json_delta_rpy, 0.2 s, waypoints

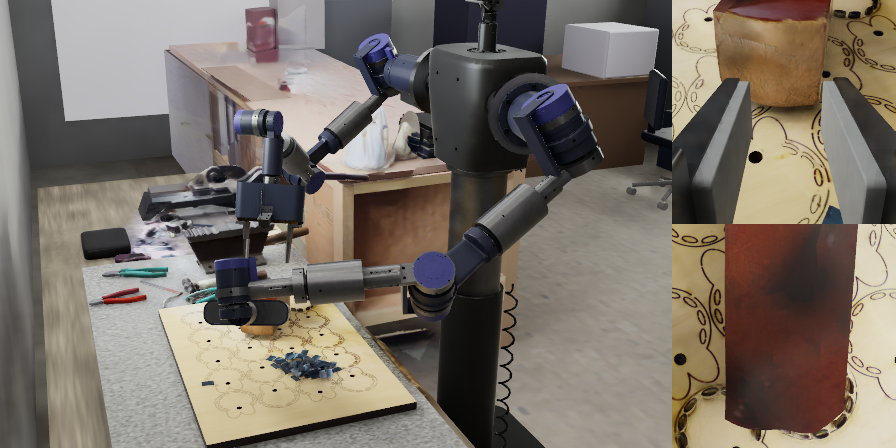R 497 4 180, 17 29 -94, 87 -49 1, 90. L 573 192 135, -31 -84 -44, -94 35 0, 22. Camera 926 1683 889, -32 -88 -34, -94 34 0

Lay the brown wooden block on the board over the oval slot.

{"right": {"position": {"x": 0.6, "y": 0.8, "z": 21.8}, "rotation": {"roll": 0.0, "pitch": 0.1, "yaw": -0.3}}, "left": {"position": {"x": 2.3, "y": 1.6, "z": -0.4}, "rotation": {"roll": 0.0, "pitch": -0.1, "yaw": 0.0}, "grip": 0.23}}
